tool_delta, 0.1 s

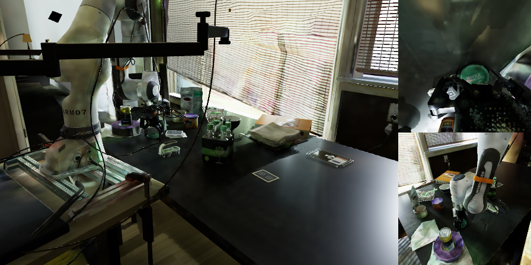R -234 545 1455, 1 100 -1, -90 1 44, 88. Camera 545, 0 33 94, 100 -1 0

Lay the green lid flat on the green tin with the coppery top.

R501499498500500500501
